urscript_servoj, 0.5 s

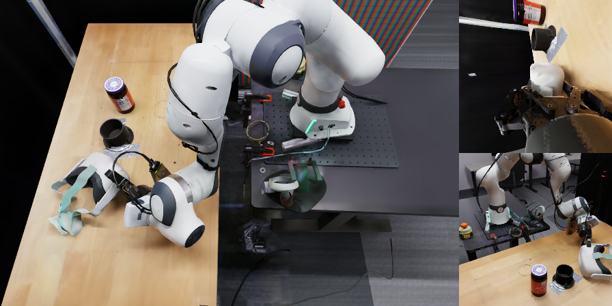R joints 34 47 12 -105 -100 105 58, 610 292 70, 81 -50 -30, -26 14 -95, 81. Camera 237 600 904, 3 -45 -89, -100 -6 -1
servoj([0.5859, 0.8154, 0.2083, -1.8360, -1.7423, 1.8257, 1.0062])
rq_move(21)

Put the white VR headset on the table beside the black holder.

servoj([0.5972, 0.8437, 0.1915, -1.8132, -1.7831, 1.8126, 1.0356])
rq_move(138)
